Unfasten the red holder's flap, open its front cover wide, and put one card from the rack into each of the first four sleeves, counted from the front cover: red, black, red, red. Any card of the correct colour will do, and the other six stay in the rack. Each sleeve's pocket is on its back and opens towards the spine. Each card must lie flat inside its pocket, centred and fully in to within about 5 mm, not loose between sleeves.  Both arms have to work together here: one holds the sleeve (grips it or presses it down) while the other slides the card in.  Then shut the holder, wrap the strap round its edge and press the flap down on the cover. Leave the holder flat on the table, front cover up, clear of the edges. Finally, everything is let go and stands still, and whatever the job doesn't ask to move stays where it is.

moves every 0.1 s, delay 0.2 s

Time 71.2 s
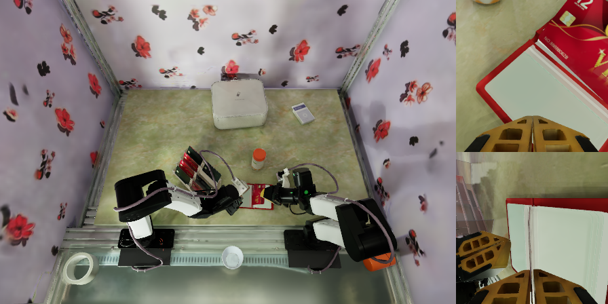C559 R530734337419554524555583496000 L510739338556569546564500423000

R494500497498498503500 L496505500
R496499496498498503500 L496505500
R496500495498497502500 L495505500
R496500494497497502500 L495505500
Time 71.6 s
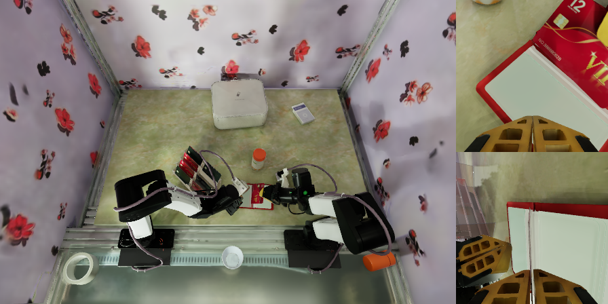C559 R529734337419553525554584495000 L510739338556569546564500423000

R496500494497497502500 L496505500
R496500494497497502500 L496505500
R496499494498497502500 L496505500
R496499495498497502500 L496505500
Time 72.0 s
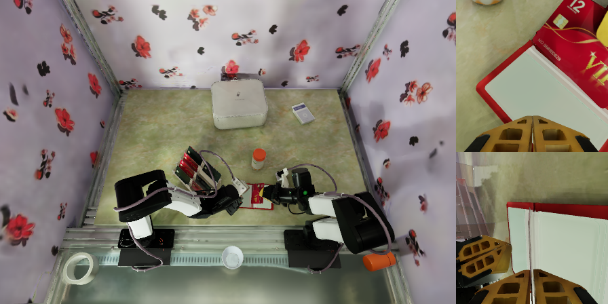C559 R529734337419553525553584495000 L510739338556569547564500423000

R496499495498497502500 L496505500
R496500494497497502500 L496505500
R496499495498497502500 L496505500
R496499495498497502500 L496505500
R496499495498497502500 L496505500
R496494494497496502500 L496505500
R496489493497495502500 L496505500
R495494492496495502500 L496505500
R493498491496495503500 L496505500
R492499492496495504500 L496505500
R493498493496495504500 L496505500
R493497493497495504500 L496504500
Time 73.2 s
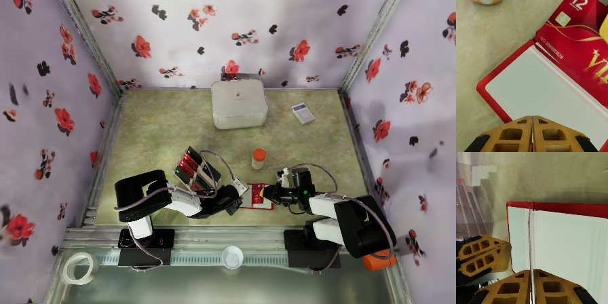C559 R530734337419554524555584496000 L510739338556569547564500423000

R494497493497496504500 L496505500
R494497493497496504500 L496505500
R494497493497496504500 L496505500
R494497493497496504500 L496504500
R494497493497496503500 L496505500
R494497493497496503500 L496505500
R494497493496496503500 L496504500
R494498492496496503500 L496505500
R494498492496496503500 L496505500
R494498493496496503500 L496505500
R494498492496496503500 L496505500
R496490492497496503500 L496505500
R498482492497497503500 L496505500
R496486492497497503500 L496504500
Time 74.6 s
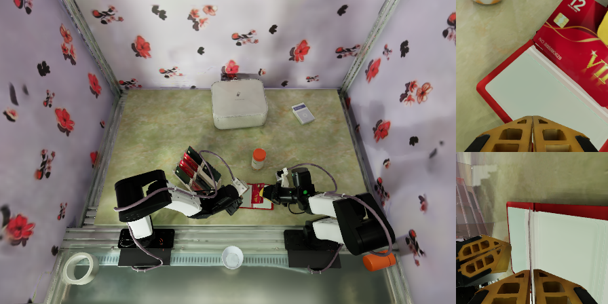C559 R529734337419554524554584496000 L510739338556569547564500423000

R491490492496496504500 L496505500
R488492494496495506500 L496505500
R488495496497496506500 L496505500
R488496496498496506500 L496505500
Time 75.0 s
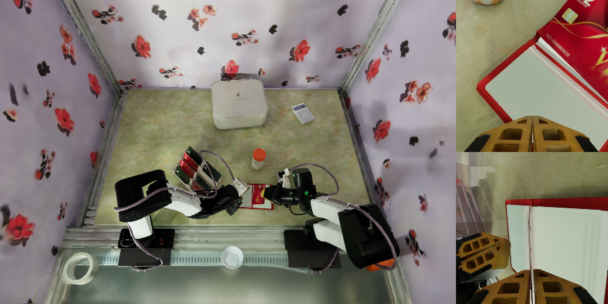C559 R530734336421556525557582495000 L510739338556569547564500423000

R489499495497496506500 L496505500
R491498494497496506500 L496504500
R492497494497496506500 L496505500
R493496494497496505500 L496505500
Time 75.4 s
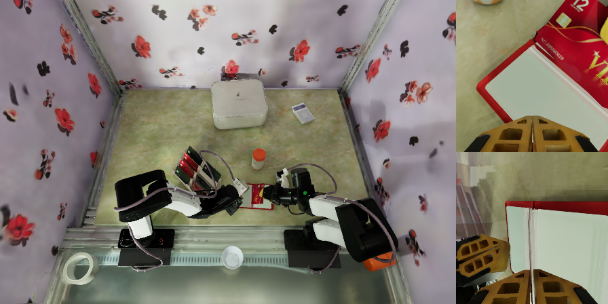C559 R529734337420555525556583496000 L510739338556569547564500423000

R493497492497496504500 L496505500
R493497492497496504500 L496505500
R494497492497496504500 L496504500
R494497492497496504500 L496504500
R494497492497496504500 L496505500
